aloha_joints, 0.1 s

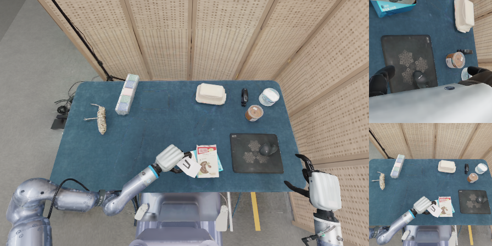R joints -9 -53 3 -110 -91 97 -4, 272 -428 296, 59 32 -74, 81 -17 57, 100, tips -1 71 139, -8 158 142, -18 87 88, -34 86 78, -50 86 70. L joints -50 -88 -11 -112 63 53 27, 302 -40 174, -22 -62 -75, 81 -54 21, 53, tips -8 91 121, 4 135 142, 15 84 91, 30 86 77, 46 87 67. Camera 235 -35 856, 36 0 -93, 1 -100 0
[-0.874, -1.540, -0.198, -1.947, 1.102, 0.925, 0.468, 0.53, -0.008, 0.091, 0.121, 0.004, 0.135, 0.142, 0.015, 0.084, 0.091, 0.030, 0.086, 0.077, 0.046, 0.087, 0.067, -0.151, -0.933, 0.059, -1.913, -1.588, 1.697, -0.063, 1.00, -0.001, 0.071, 0.139, -0.008, 0.158, 0.142, -0.018, 0.087, 0.088, -0.034, 0.086, 0.078, -0.050, 0.086, 0.070]

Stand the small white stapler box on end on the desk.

[-0.696, -1.574, -0.144, -1.828, 1.377, 0.961, 0.167, 0.25, -0.008, 0.091, 0.121, 0.004, 0.135, 0.142, 0.015, 0.084, 0.091, 0.030, 0.086, 0.077, 0.046, 0.087, 0.067, -0.151, -0.933, 0.059, -1.913, -1.588, 1.697, -0.063, 1.00, -0.001, 0.071, 0.139, -0.008, 0.158, 0.142, -0.018, 0.087, 0.088, -0.034, 0.086, 0.078, -0.050, 0.086, 0.070]
